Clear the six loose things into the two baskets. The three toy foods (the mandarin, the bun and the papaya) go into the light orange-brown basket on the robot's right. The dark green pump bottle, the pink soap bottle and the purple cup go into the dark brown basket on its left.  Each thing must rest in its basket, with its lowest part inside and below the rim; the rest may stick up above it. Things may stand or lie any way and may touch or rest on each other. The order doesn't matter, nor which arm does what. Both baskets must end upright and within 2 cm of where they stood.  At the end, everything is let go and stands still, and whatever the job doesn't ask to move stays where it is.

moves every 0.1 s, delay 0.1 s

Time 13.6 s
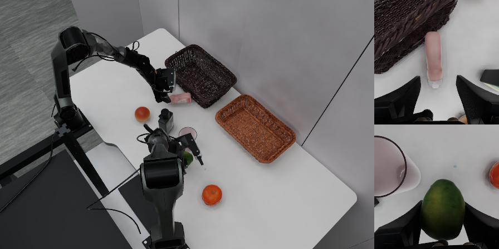C558 R492765373531594512540499408058 L478766450544590500502499400061

L506505502500498500500
L512511505500496499500
L519519507500493499500
L523525509501491499500
L522523507500492499500
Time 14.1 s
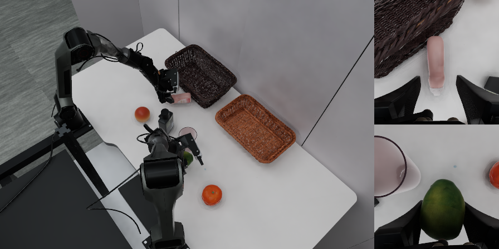C558 R492765373531594512540499408058 L482769451545589502506499400061

L519520505500495500500
L514516503
L511513503
L506510502
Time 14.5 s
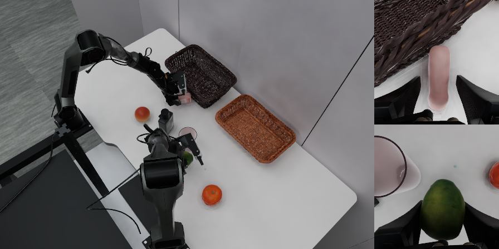C558 R492765373531594512540499408058 L488774452545589504511499401061

L503507502
L501505501
L501505501
L501505501
L501505502
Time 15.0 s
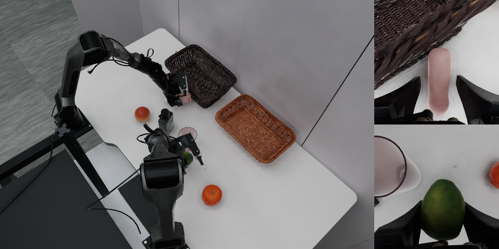C558 R492765373531594512540499408058 L489776452545589504511499401061

L500504501501500500460
L500502501501500500460
L495497500501500500460
L490493499500500500470
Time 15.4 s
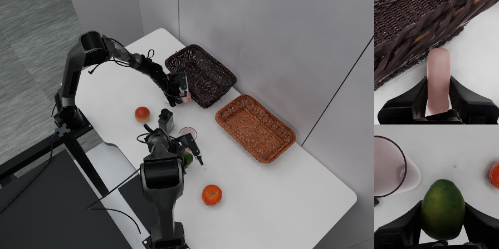C558 R492765373531594512540499408058 L489776453545589505511500401032

L480485497500500500470
L472477497500500500470
L470470497
L470466498
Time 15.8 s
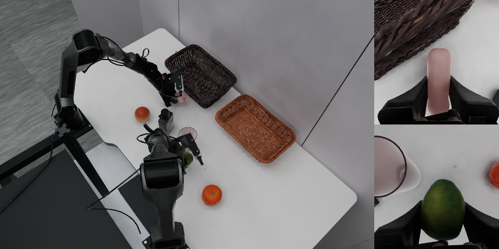C558 R492765373531594512540499408058 L483772451545589505511499401031

L479469499
L487473500
L493483501
L496490501
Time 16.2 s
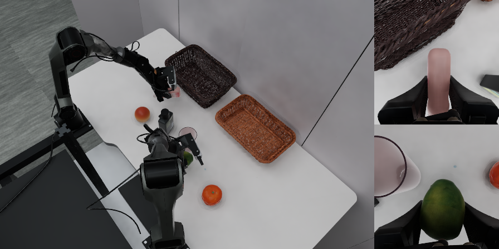C558 R492765373531594512540499408058 L478764451545589505511500401031

L498494502
L499494503
L499494503
L500494502
L500495502
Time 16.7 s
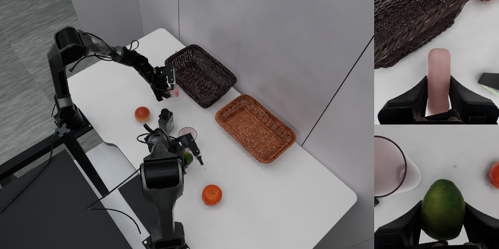C558 R492765373531594512540499408058 L477763450544589504511500401031

L500496501
L500497501
hold
hold
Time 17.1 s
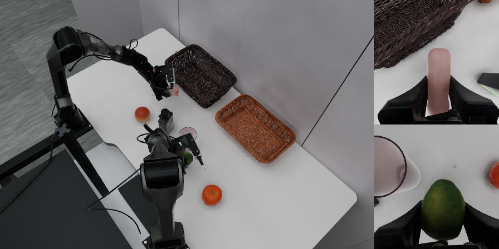C558 R492765373531594512540499408058 L477762451545589505511500401031

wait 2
R501491500 L501492500
R501482501 L501483501
R505465503500499499490 L505468504500498500490
R508453504 L509458506500497500490
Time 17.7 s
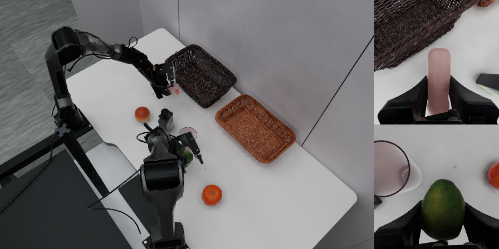C558 R492762373531594513540499408058 L477758451545589505511499401031

R517451506500499498490 L516458511500495500490
R524454508500500497490 L522463515500493501490
R530464511 L526475518499493501490
R532472513500500497490 L529487519499493502490
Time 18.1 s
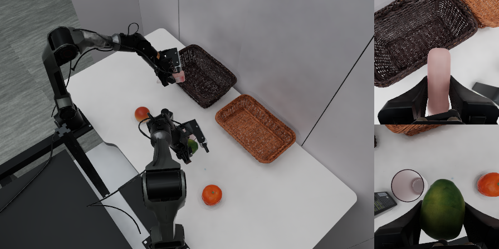C558 R497747377533593514540500408058 L484743456546588509517500402031

R534482515 L530499519499494502490
R536490517500499497490 L531504520499493502490
R537498518499499497490 L533508520499494502490
R538502518500499497490 L533510520499494502490
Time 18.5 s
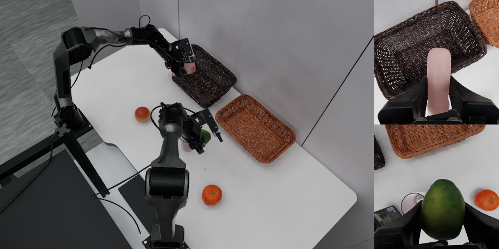C558 R508741382535592514539500408058 L495740463545589512525500403031

R539504520501498497490 L532516520499494502490
R539505522501498496490 L531520519499494502490
R539506523502497496490 L528526517499494501490
R539507523502497496490 L526530516500494501490
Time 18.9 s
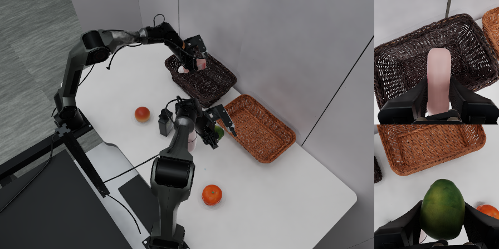C558 R521743388537592513538498408058 L506744471543589515532500405031

R539507523502498496490 L522535513500494501490
R539506523502498496490 L519538511500494501490
R539506523502498496490 L515540507500495500490
R539506523502498496490 L514541504500496499490
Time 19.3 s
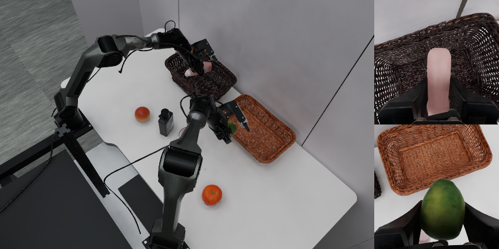C558 R533746394540591514538498408058 L512755476540590517540500408031

R539506523502498496490 L512537501
R539506523502498496490 L509534499
R540506522502497496490 L506528497
R540507522502497496490 L504525496
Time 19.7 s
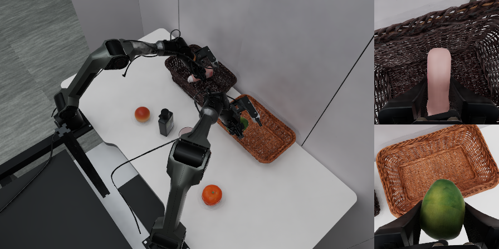C558 R545749401542589515538498408058 L514766477540590519543500410031

R539508522502498496490 L503522496
R538509522502498496490 L503520496
R536510522502498496490 L503515495
R536512521502498497490 L502511495
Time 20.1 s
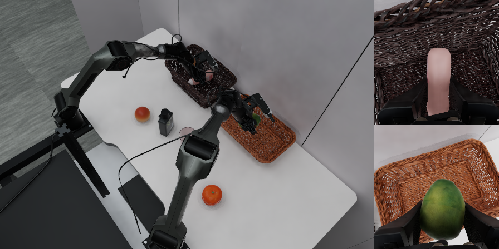C558 R558753408545588516539497408058 L514772477540590519543500410031

R534515520502499498490 L502508495
R532518518 L502507495
R524522513 L502506496
R518524508 L502506496
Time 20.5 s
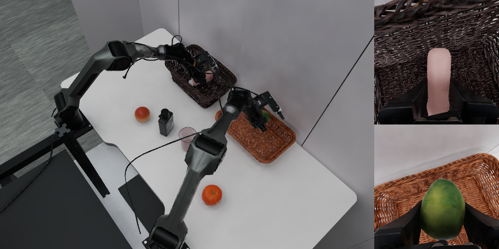C558 R569760414547587518540498408058 L514773477540590519543500410031

R510522504 L502506496500501500516
R505518504 L501505497500500500516
R503512504502499498490 L500497498500500501512
R503510504503499498490 L498491499
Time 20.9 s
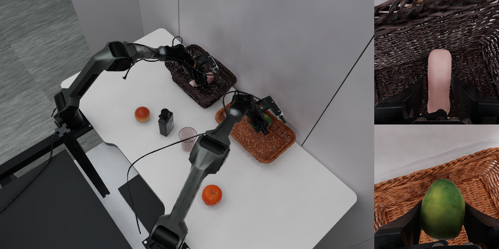C558 R571768415546587517540497408058 L515773476541589519542500409045

R503506503 L497479499
R503503502 L498467499
R502501501 L498456494500501500500
R502500501 L497452488
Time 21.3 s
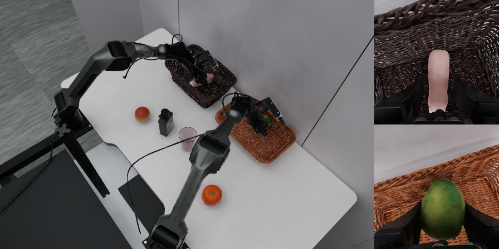C558 R572770416546587518540498408058 L515768476540590519542500409046

R502500500 L497459487500502500500
R502500500 L496466482500503500500
L494469478500504500500
R502498500500500499526 L493476478500504501512
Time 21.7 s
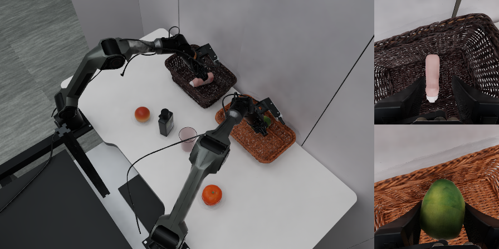C558 R572771416547586519540498409058 L515755471542589518540500408046

R501499500500500500526 L492483480500503501512
R500492500500500500520 L493491488499502502505
R500486500 L494496495
R499475500 L496497499
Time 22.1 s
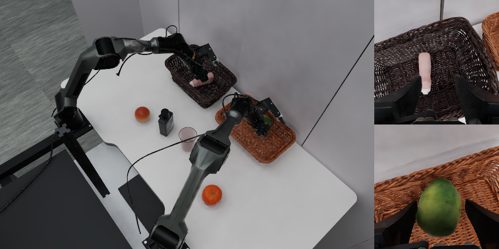C558 R572770416547586519540498409082 L514750466542589517536500407058

R499467499 L496497500
R498472500 L497497500
R496475498 L498497500
R494480496 L499497500
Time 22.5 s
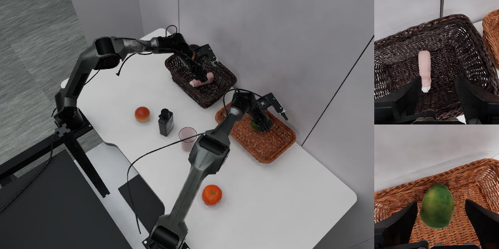C558 R573762415548586519540498408082 L513751465541590516536500407058

R494482495 L500498501
R494485495499499502500 L500498501
R494489494498499503500
R494495495498499503500
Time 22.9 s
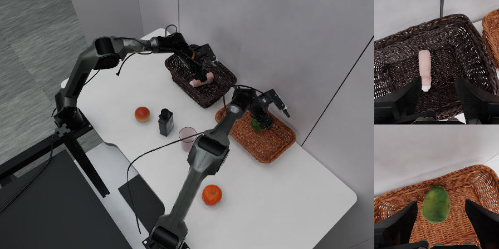C558 R573756415548585520540499409082 L513750465541590516536500407058

R493496495
R493494495
R493493494
R493493494
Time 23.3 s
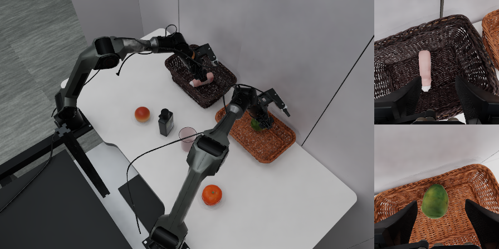C558 R571754414547586520541498409082 L513750465541590516536500407058

R494496495
R495499497
R496501498
R496501498
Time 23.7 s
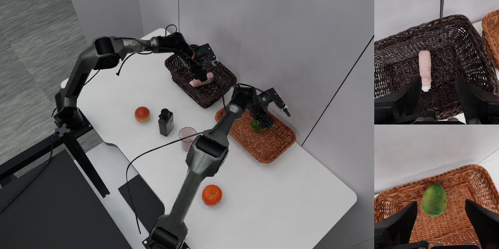C558 R571752413547586520541498409082 L513750465541590516536500407058

R496501498
R496501498
R496501498
R498501499
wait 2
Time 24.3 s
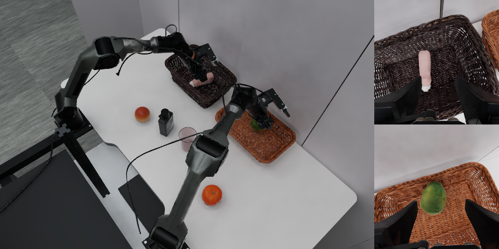C558 R570752412546587519541498409082 L513750465541590516536500407058

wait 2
R495501494
R490502487
R485503479500499500500
R483502475
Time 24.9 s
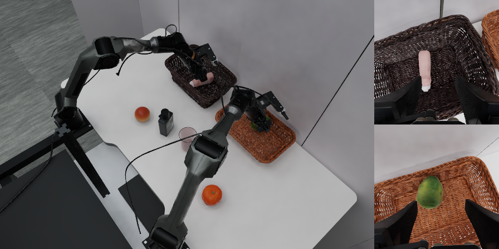C558 R567754408544588517541497409082 L513750465541590516536500407058

R480501473501498500500 L499494495
R479502472501497500500 L498488490
R479502472501497501500 L495487479500501500500
R479502472501496501500 L493490467500502500500
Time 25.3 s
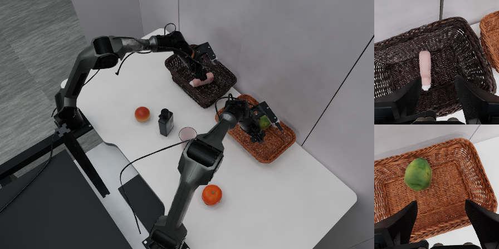C558 R560755397542589517543497410082 L513747464542589516536500407058

R479503472501496501509 L492497458501504501500
R479503472501496502509 L492501457501505501500
R479504471501497502512 L493504458501506500500
R479504471500497502508 L493505459501506500500
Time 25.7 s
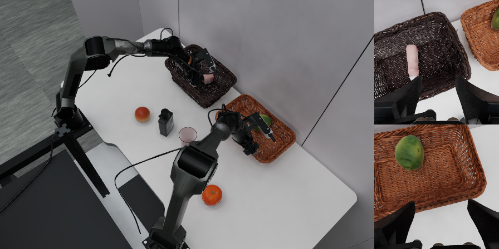C558 R552755386539590518546497411092 L510744451542590514532500405058

R478505470500497502505 L493506459501506500520
R478505470500496502500 L493507459501506500520
R478505470500496502500 L492508459501506499528
R478505470500496503500 L492508459501506499520
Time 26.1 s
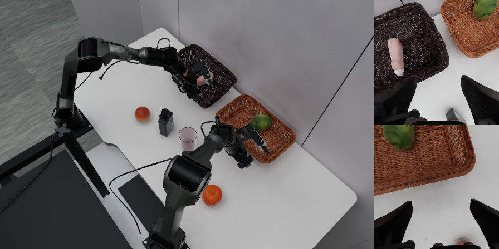C558 R544757375536592517549497413099 L507745438543590511525500403082

R477505471500496503500 L493508459501506499512
R477506471500497503500 L493508459501506500500
R477506470500497503500 L493508459501506500500
R477506470500497503500 L492508458501506500500
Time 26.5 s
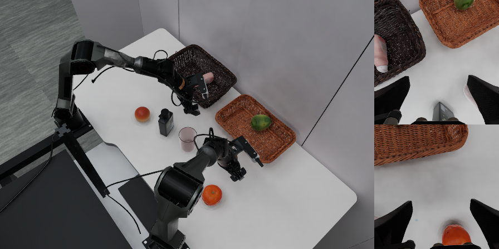C558 R536758364532593517553497415099 L504747424543590508519500402099

R477506470500497502500 L492508459501506499500
R478506471500497502500 L492508460501505499500
R486504482 L495507474501504499500
R489503487 L496506479
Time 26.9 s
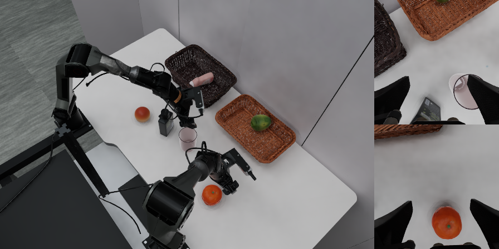C558 R528760353529594516555498417099 L502749411544590506513500401099

R490502488501498501500 L496505481501502500500
R489503487 L496505481
R490504488 L496505481501502500500
R491503490 L495506484
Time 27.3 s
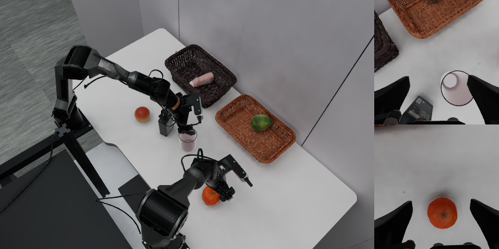C558 R524760348527595517557498418099 L501749405545589505511500401099

R493503492 L495506486
R495502495 L497505490
R496502496 L497505491
R496501496 L497505491
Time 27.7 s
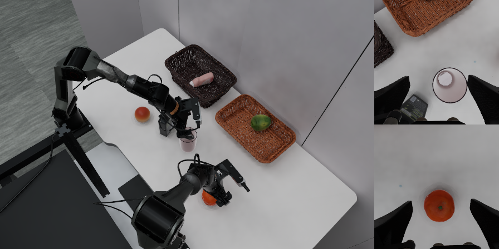C558 R522761344527595517557498418099 L500750401545589505510500401099

R496502497 L497506491
R496502497 L497506491
R495502496 L497506491501502500500
R496502497 L497506492
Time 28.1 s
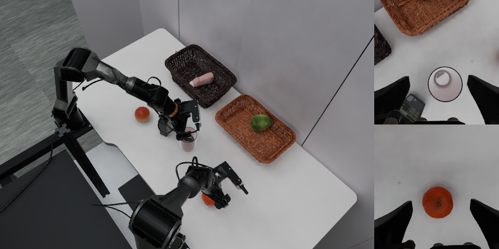C558 R521761342527595517557498418099 L499750399545589505510500401099

R498501499 L497506494
L498505496
R500501502 L499505498
R499501502 L499504498
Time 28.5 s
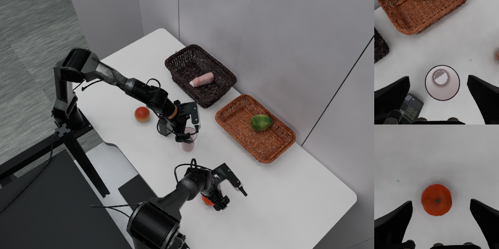C558 R520761341527595517557498418099 L499750398545589505510500400099

R499501502 L499504498
R500501502 L499504498
L500503499
L500502500
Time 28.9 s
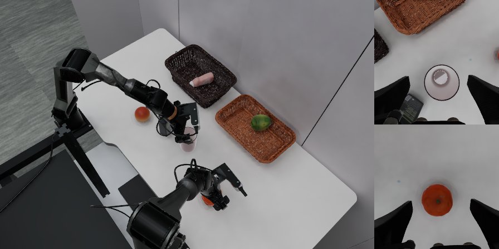C558 R520761342527595518557499418099 L499750397545589505509501400099

L500502500
L500502500
L499502500
L499502500
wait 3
R500509500 L501508499
R500517501499500501500 L501516497
R500526502 L501525496
